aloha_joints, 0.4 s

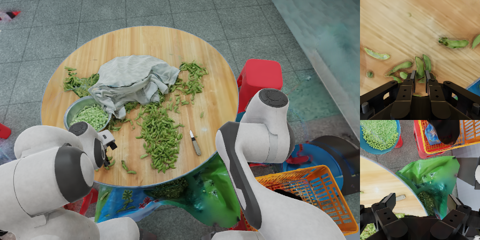R joints 0 -42 0 -154 1 111 45, 325 -226 304, 0 1 -100, -100 0 0, 85. L joints 19 4 1 -160 -1 163 25, 353 358 45, -1 -1 -100, -75 -66 1, 15. Camera 6 -21 1063, 50 3 -87, 4 -100 -1
[0.326, 0.062, 0.014, -2.792, -0.020, 2.842, 0.436, 0.18, -0.006, -0.730, 0.008, -2.681, 0.015, 1.946, 0.778, 1.00]

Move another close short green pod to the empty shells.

[0.326, 0.107, 0.023, -2.780, 0.004, 2.889, 0.436, 0.17, -0.006, -0.730, 0.008, -2.681, 0.015, 1.946, 0.778, 1.00]
